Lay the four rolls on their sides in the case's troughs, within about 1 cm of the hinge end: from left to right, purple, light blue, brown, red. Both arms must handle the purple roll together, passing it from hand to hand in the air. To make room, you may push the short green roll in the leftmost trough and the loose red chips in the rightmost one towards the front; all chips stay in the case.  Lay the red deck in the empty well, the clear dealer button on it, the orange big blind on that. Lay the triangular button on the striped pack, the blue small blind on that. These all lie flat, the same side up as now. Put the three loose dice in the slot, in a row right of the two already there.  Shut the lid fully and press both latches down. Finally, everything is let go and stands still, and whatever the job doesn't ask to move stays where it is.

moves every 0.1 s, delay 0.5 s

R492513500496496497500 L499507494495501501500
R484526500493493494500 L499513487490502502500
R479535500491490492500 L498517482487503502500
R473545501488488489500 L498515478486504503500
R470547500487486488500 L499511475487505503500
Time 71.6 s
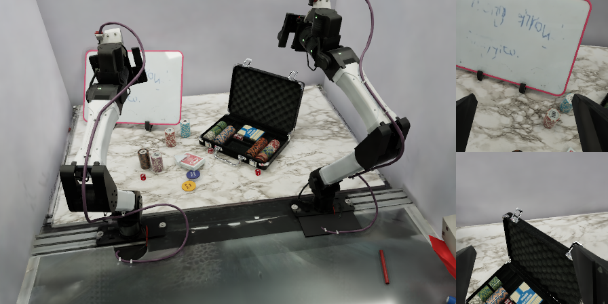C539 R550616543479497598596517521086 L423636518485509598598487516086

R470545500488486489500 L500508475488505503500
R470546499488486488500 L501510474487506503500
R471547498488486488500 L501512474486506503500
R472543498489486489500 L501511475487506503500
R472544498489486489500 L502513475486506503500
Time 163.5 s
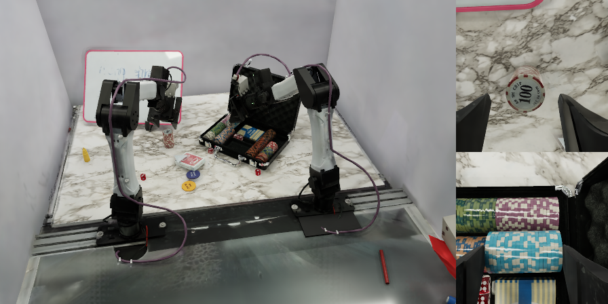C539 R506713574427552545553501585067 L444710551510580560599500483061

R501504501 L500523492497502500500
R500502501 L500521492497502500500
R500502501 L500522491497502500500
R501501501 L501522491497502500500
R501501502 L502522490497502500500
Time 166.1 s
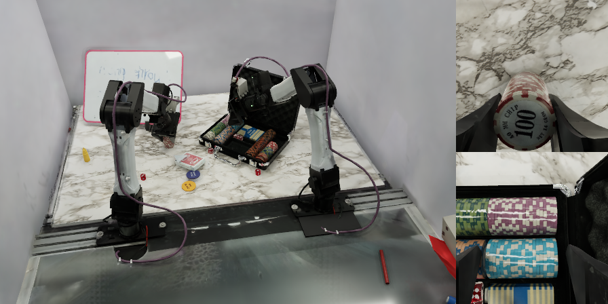C539 R505716576427551546553501585076 L444725550511581558598500482040

R501483494500500501500
R499471494501500503500
R493461490498499505500 L499494500
R487452488495499507500 L499488501502500500490
R479451482487498509500 L499478501
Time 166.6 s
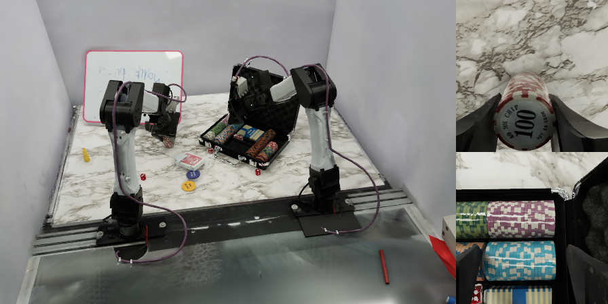C539 R505716576427551545553501585076 L444725550511581558598500482040

R473457474480497509500 L499468501
R469466466473496509500 L500456501
R470472461469496509500 L501444503502500500490
R470478459466496508500 L505435507507501498490
R471484458464496507500 L509428513513502497490
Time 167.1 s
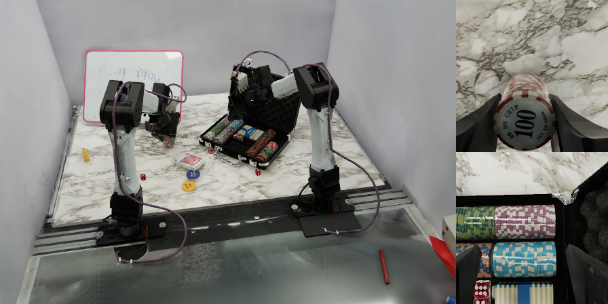C539 R504709576426550545554503584076 L444725550511581558598500482040

R471490459463495507500 L516431513520505494490
R472491458462495506500 L523437512525507492490
R472490458464495506500 L532446511529510490490
R472488458465496506500 L537454509532512488490
R473495457470496505500 L540456513534513487490
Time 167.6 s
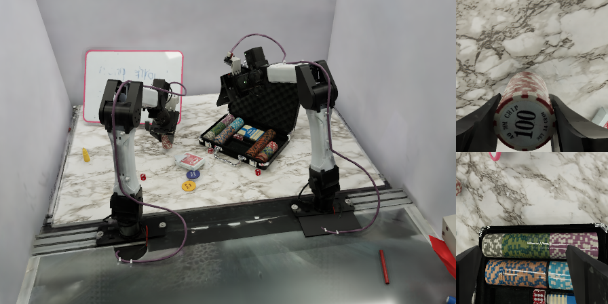C539 R493692570419549531549528583076 L443721546510586551598499482040

R474501457474496504500 L540452518537513486490
R483505467481497503500 L541444522540513485490
R490506477486498501500 L543438523542513484490
R497508486490499500500 L534437525537510486490
R499507491493499500500 L533436525536510486490
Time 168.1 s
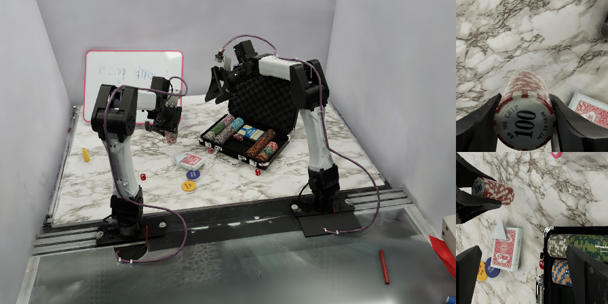C539 R482686560414549511542558570076 L449714542518577561597497474040

R499507491494499500500 L531436524535509487490
R499507491494499500500 L530438520534509487490
R500508492495499500500 L527440518529508489490
R499505494497499500500 L524439518528507489490
R499502497 L522439519528506489490
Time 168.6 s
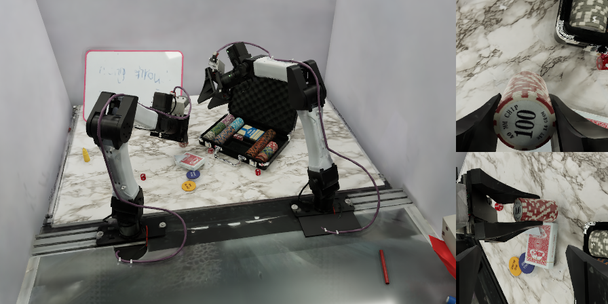C539 R477685552412548502539569561076 L459715540534559573592495462040

R498499499 L521443516527506490490
R498499500 L522447513525507490490
L522447513525507490490
L522449513525507490490
L518452513522505491490
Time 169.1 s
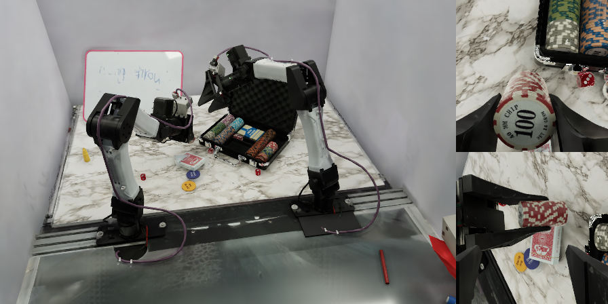C539 R477687550412548499539572557076 L465712541542545579589495455040

L515455513519504492490
L512458513517503493490
L511459512516503494490
L511461511515503494490
L511462511514503494490
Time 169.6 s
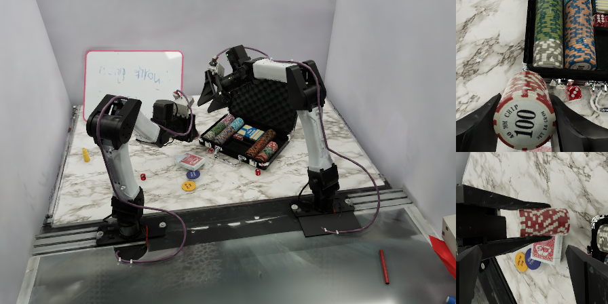C539 R477687550412548499539572557076 L469709541547533581587497451040

L510464510513503494490
L508467510512502495490
L505471509510501496490
L504476508508500497490
L502480507506500497490
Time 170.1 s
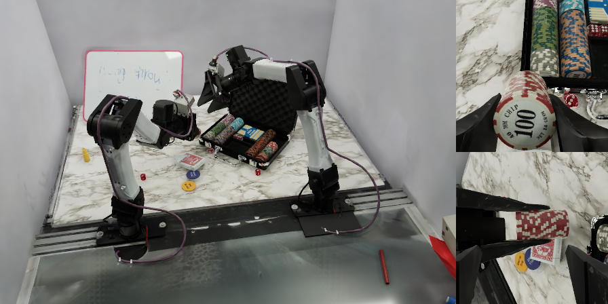C539 R477688550412548499539572557076 L470706542549529582586498449040

L501486505504499498490
L500492503
L499498501
hold
hold
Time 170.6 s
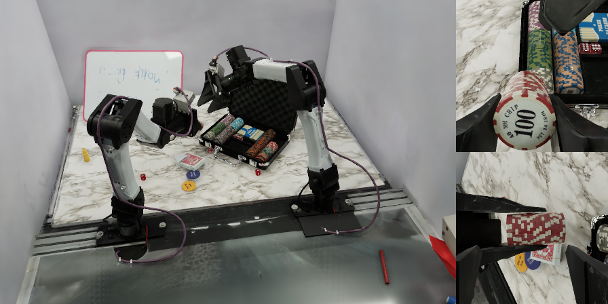C539 R477688550412548499539572557076 L472701544552521583585499447040

hold
hold
hold
hold
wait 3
R495506499500500500509
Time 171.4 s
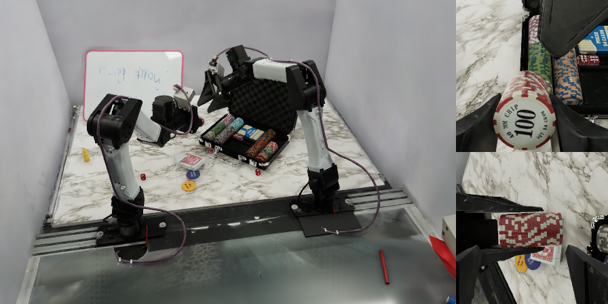C539 R477687550412548499539572557076 L473698545552517583585500447040

R490510498500500500509
R488512498500500500507
R487515497
R490516497
R492516498
R495516498499501499500
R496518498
R497520497498501498500
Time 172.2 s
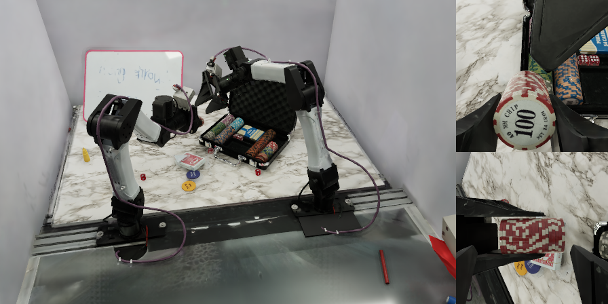C539 R474688550412547498537572559084 L472698545552517584585500447040

R497520495498502498500
R498519495498502498500
R499516496498502498500
R500511498499502498500
R501510499499502498500
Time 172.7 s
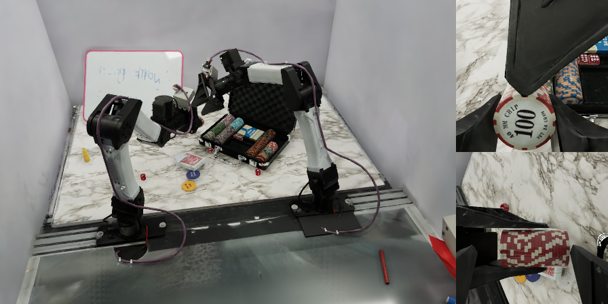C539 R471690549411545498535572560084 L472698545552518584585499447040

R502511498498502497500
R502510498498501498500
R501506498
R501503499
hold
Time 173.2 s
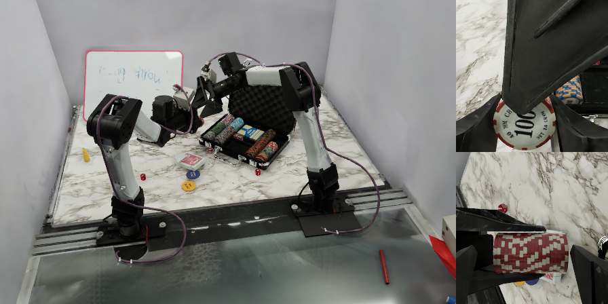C539 R470692548411545498535572560084 L472698545552518584585499447040

hold
hold
R500500500500500500460
R500500500500500500460
R500500500500500500460
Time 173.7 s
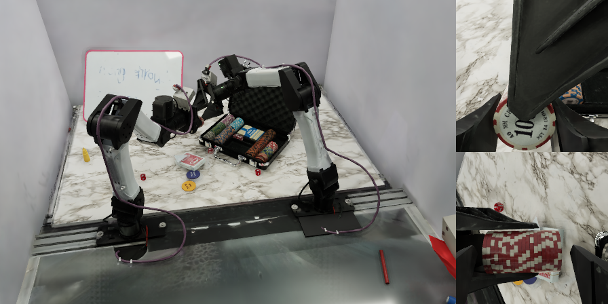C539 R470695548412547498538572558084 L472698545552518584585499447040

R500500500500500499460
R500500500500500499460
R500500500500500499460
hold
hold
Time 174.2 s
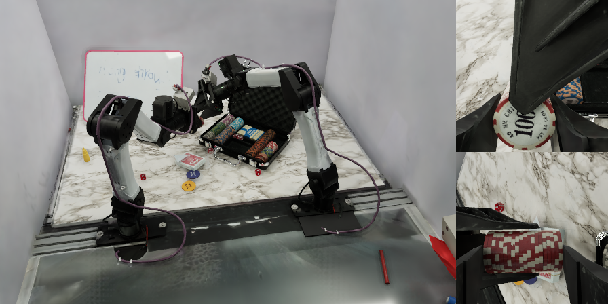C539 R470695548412547498537572558067 L472698545552518584585499447040

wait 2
L500500500500500500522
L500499500500500500522
L500500500500500500522
R499493500 L499507498
R498484501503498505490 L498518495495500502500
R497483501504498506490 L498519496494500502500
R497483501504498506490 L498519496494500502500
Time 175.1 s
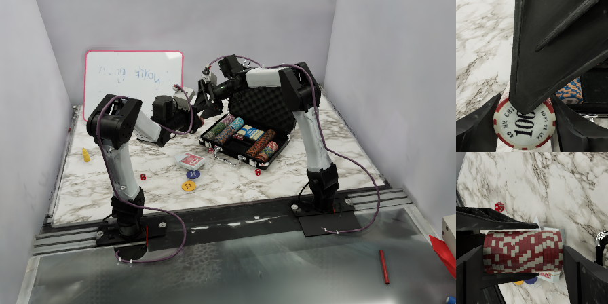C539 R470696548412548498539572557067 L473697545552517584585500447049

R497483501504498506490 L490517483494500502500
R497484501503498505490 L482514471494500502500
R498485500503499505490 L472511462493497502500
R499486500502499504490 L467500462495494501500
R500489500502500503490 L474498473497494500500
R510489503503500501490 L471507475493491500500
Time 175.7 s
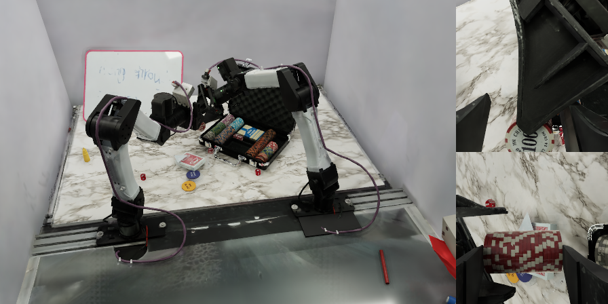C539 R471699548414552498542572556067 L473693546552512584585501447061

R519491508503501499490 L467516475489487500500
R522495509503501497490 L466519477487486500500
R534502508505502495490 L462516477487483500500
R544508506507503493490 L460516477486482499500
R546512502507502492490 L460522477485482500500
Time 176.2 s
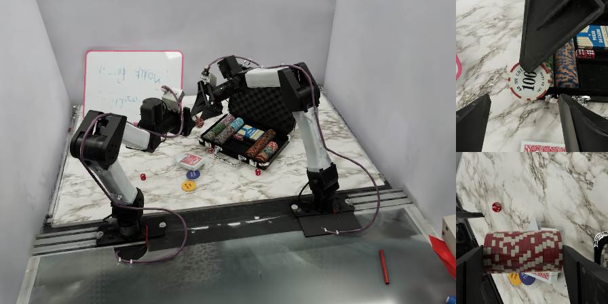C539 R470695548412547498538572559067 L465691534549513586587500451061

R550518499508502491490 L460524476485481499500
R550523498509502490490 L461525477485482499500
R553530497509503489490 L460526476484481499500
R541529498506503489490 L468525481485485500500
R542527501508504489490 L470524480486485500500
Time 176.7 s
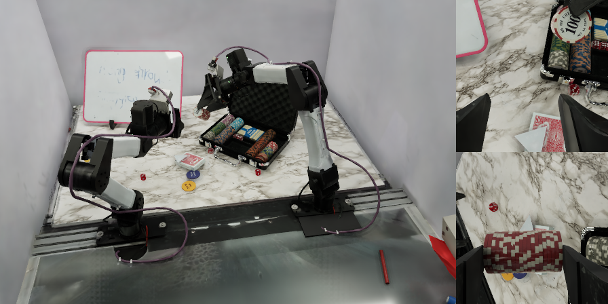C539 R478689551411545504536566566067 L454689526535517592593496465061

R544527502509504489490 L469522480486485499500
R553531501510505488490 L464517477487483499500
R543528503507505490490 L470512482490486499500
R544526505508505490490 L471509482490486499500
R544527504509504489490 L471507482489485499500
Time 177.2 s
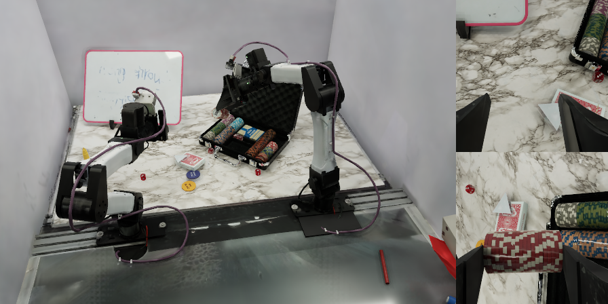C539 R494689551413547512539554575067 L442690519518524595598492484061

R551530501510504489490 L465504479489483498500
R542528502507504490490 L473500483492486499500
R543527503508504490490 L472501482492486498500
R543527502509503490490 L473504480491486498500
R549531499509503489490 L467503477491484498500
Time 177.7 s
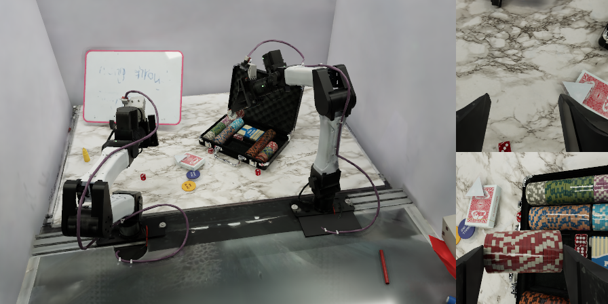C539 R508690551415549521543541580067 L432694512503534594600490501061

R541528499506503491490 L474502482493487498500
R540526500507502491490 L475501481492488498500
R540528498507501492490 L474501479491487498500
R542530496507501492490 L470500478491486498500
R541533497506501493490 L466501475490484498500
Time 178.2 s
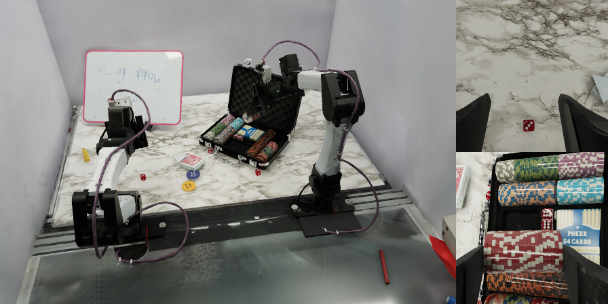C539 R523692551419549531547525584067 L421693506486541590598490520061

R535535499506500493490 L467502473490485497500
R525534498504499495490 L472503476490488497500
R516538497501499496490 L472503476489488497500
R510539497499499497490 L472503477489488497500
R506537497498499498490 L475503480490490497500
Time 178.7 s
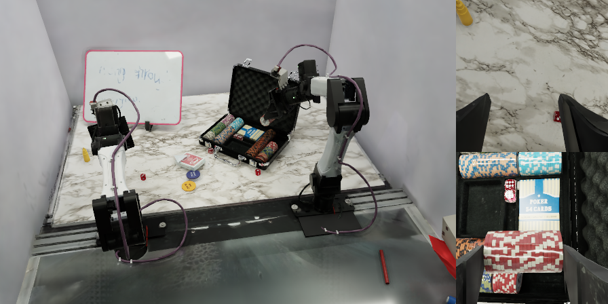C539 R539695552424549542553509585067 L408692498468546583591490541061

R505538497496499499490 L471502478490488497500
R505541497495500499490 L471501478490488497500
R504542496493500499490 L473500479491489497500
R504538495492501499490 L475499481492490498500
R504531495492501499490 L480500484493493498500
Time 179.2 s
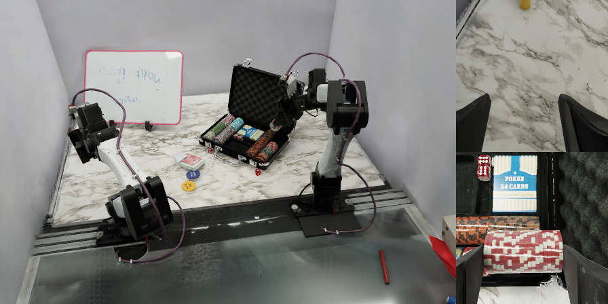C539 R546701553426548547553499585067 L394692488451554568578492562061

R504527495493501499490 L482499487494494498500
R504527494493501499490 L484499489495495498500
R504528493492501499490 L488499491495496498500
R504528492491501499490 L490499492496497499500
R503526492491501499490 L492499493496498499500
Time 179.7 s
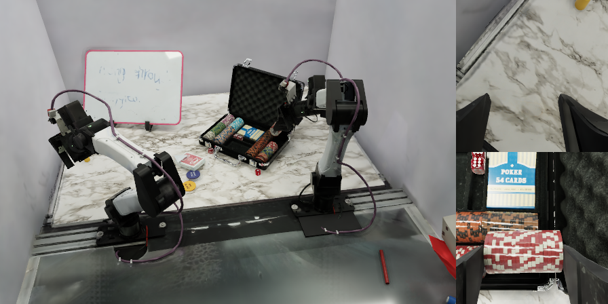C539 R547706554426547547552497585067 L383692480441561552564497577061

R501517492494501499490 L495498494497498500500
R499507492 L497498497
R497502493 L498499498
R496499493 L498499498
R498496496 L498499498
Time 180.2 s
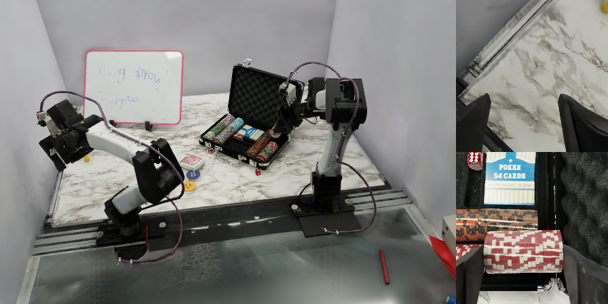C539 R547710553426549546552499585067 L377692476438565544558499582061

R498493499 L499499498
R498493501 L500500498
R498494501 L500501498
R498494501
R498494501
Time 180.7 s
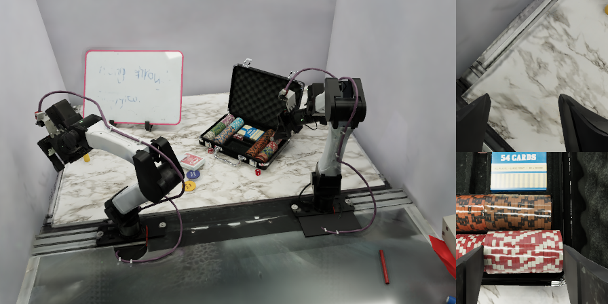C539 R547715550426551543552503585067 L376692476438565544557499582061

R499495501
R500497501
hold
hold
hold
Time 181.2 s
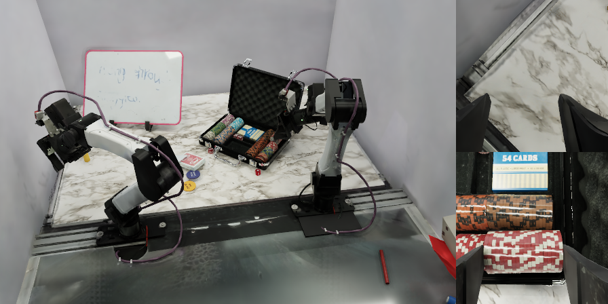C539 R547714550426551544552502585067 L376692476438566542557501582061

hold
hold
R499500499
R498500498
R498504498499499500490
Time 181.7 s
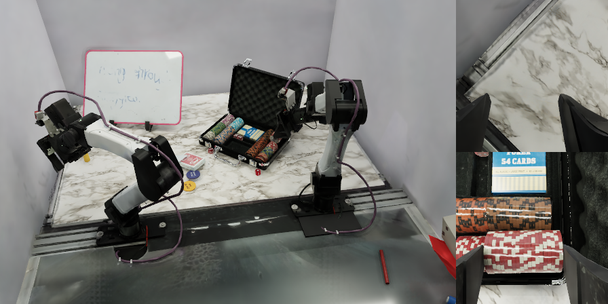C539 R547713550427551545553501585067 L376692476438566542557501582061

R499507499497499500490
R500511499496499500490
R500513499495499500490
R500513499496499500490
R500512500496500500490
R500511500496500500490
R500511500496499500490
R500510500497499500490
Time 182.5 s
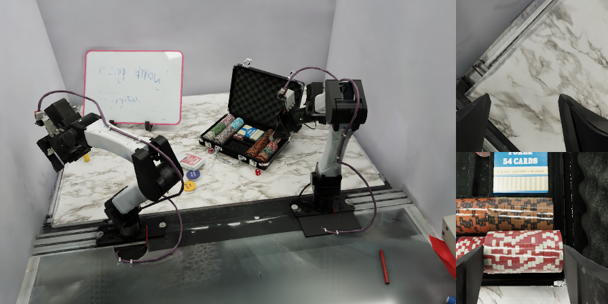C539 R546714550427552544553502585067 L376692475438566542557501582061

R500507501
R500504501
R500504501
R500504501
R500503501
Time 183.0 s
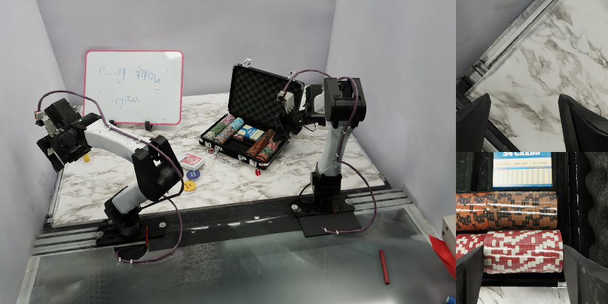C539 R546717549427553542553506585067 L376692475438566542557501582061

R500502501
R500503500
R501502500
R501503500499500500514
R500502500499500500509
R500503500499500500508
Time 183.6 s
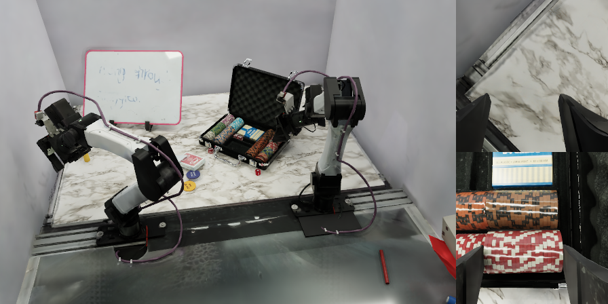C539 R546718549427554542553506585067 L376692475438566542557501582061

R501503499
R501503498
R501503497
R501497498500500500500
R501491498502500500500
R501482498506501500500
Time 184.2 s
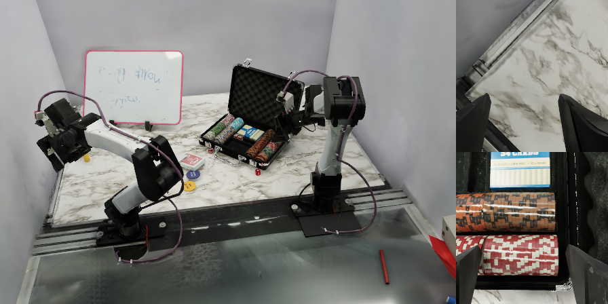C539 R546718550426553542553506585076 L376692475438566542557501582061

R500473497509502500500
R497470490509506499500
R495476481506509498500
R490492468499516498500
R490503462495521497500
R491510460492527497500
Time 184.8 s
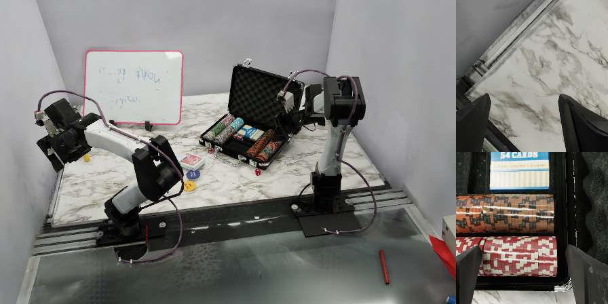C539 R546716551426552543553504585076 L376692475438566542557501582061

R494512462491530497500
R502512476491528497500
R505517475489530497500
R507521472488532496500
R507521474490527496500
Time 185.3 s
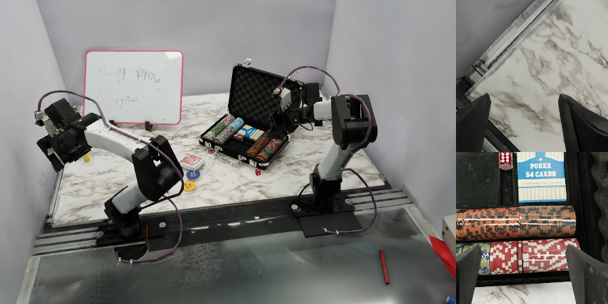C539 R540707541431549552558495581076 L376692475438566542557501582061

R507518471491529496500
R510517473491533496500
R511517478493529496500
R511514477494529496500
R514509484496531496500
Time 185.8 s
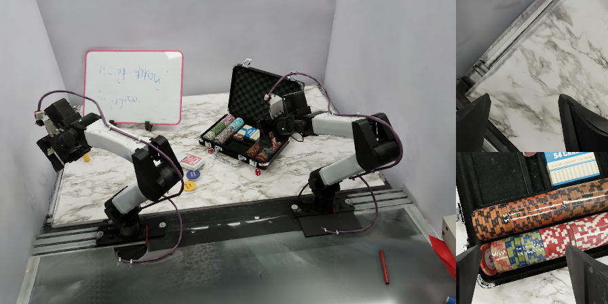C539 R533708527443555561573499569076 L376692476438566542557501582061

R510506483497530496500
R509501491499524497500
R513499497501524498500
R513499498502522499500
R509497496503519499500
